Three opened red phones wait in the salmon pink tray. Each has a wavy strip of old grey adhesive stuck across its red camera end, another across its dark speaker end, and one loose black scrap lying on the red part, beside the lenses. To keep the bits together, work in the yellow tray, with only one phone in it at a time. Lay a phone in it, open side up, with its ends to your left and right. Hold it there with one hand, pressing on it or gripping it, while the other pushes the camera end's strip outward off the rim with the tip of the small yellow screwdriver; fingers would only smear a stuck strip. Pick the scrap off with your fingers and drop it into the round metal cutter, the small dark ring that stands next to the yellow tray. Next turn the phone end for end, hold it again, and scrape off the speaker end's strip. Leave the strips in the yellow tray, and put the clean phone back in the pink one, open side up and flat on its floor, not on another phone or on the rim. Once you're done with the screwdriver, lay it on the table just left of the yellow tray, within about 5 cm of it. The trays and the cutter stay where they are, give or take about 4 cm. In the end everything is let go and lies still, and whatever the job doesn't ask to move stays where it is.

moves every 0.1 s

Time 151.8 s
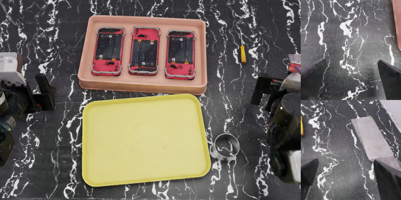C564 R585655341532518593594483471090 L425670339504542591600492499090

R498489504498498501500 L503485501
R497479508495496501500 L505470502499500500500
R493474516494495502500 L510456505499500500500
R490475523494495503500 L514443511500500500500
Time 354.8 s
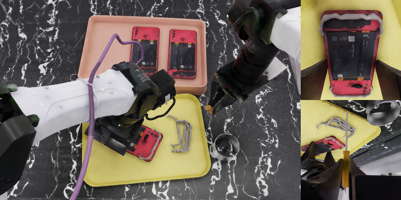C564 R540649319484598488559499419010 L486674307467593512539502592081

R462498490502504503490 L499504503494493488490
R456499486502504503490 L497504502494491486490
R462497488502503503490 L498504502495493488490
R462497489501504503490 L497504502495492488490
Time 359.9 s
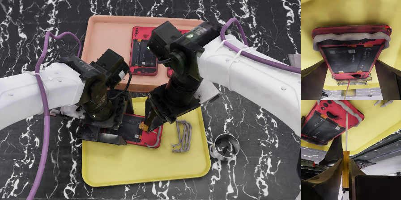C564 R505657311478597488556503417010 L487674311513599497515501599081

R509500499
R507500499
R505500499
R504500500
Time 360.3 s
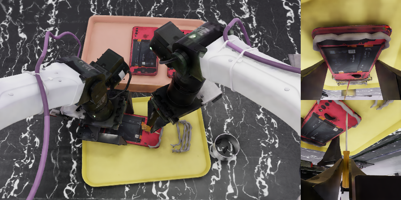C564 R506657310478597488556503417010 L487674311513599497515501599081

R503500500
hold
hold
hold
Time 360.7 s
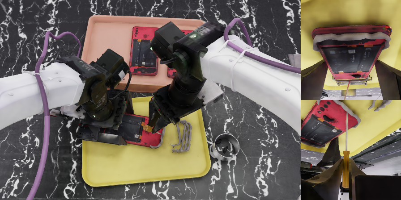C564 R507657310480597489556502417010 L487674311513599497515501599081

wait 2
R499499501
R498498501
R498498501
R498497501
R498497501
R498497501
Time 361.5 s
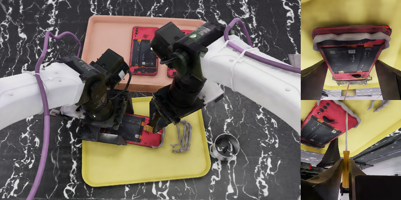C564 R508657310481597489556501417010 L487674311513599497515501599081

R497497501
R497497501
R497497501
R497497501
R497497501
R497497501
R497498501
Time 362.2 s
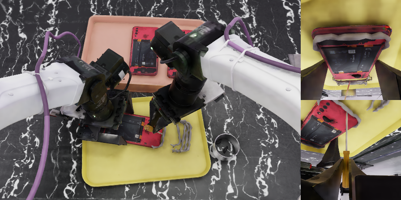C564 R508657310481597489556501417010 L487674311513599497515501599081

R497498501
R497499501
R497499500
R498500500
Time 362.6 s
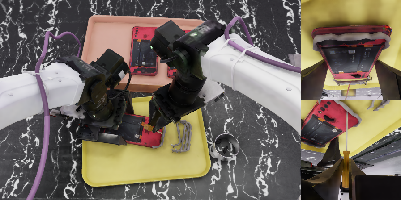C564 R508656310481597489556502417010 L487674311513599497515501599081

R498500500
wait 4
R498501502
R498502502
R498502502
R498503502
R500503501
R501503501
R502503501
R503504500
R503504500
R503504500
R503504499
R503504498
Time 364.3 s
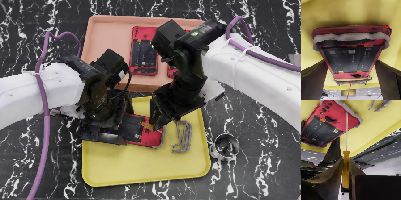C564 R508656311480597489555502417010 L487674311513599497515501599081

R503504498
R502502498
R501501498
hold
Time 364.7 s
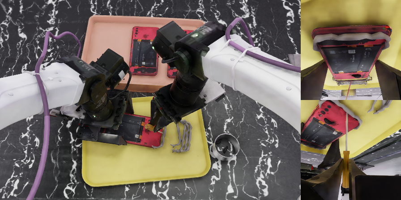C564 R508657311481597489555502417010 L487674311513599497515501599081

hold
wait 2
R501500499 L500501500500500500490
R501501500
R502503501 L500500501
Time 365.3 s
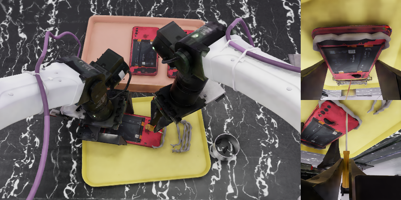C564 R509657311480597489556502417010 L487674311513599497515501599081

R502505501 L500499501500499500490
R505505500
R507504500
R512503499 L500499501
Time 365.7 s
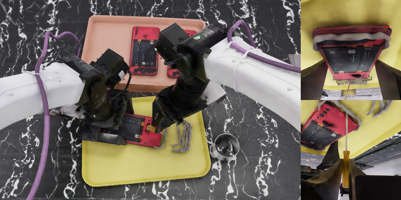C564 R510659311480597489556502417010 L487674311513599497515501599081

R517502498 L501498502
R521502498 L501499501500499500514
R522500498 L501499501500499500510
R516500499 L500491501500499500509
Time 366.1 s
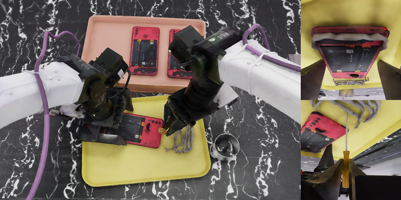C564 R516659309480597488555501416010 L487674312514599497513501599088

R510500500 L501484498
R506489501 L501471497499505503500
R506478501 L502458498499507504500
R518475507 L506456501500511502500
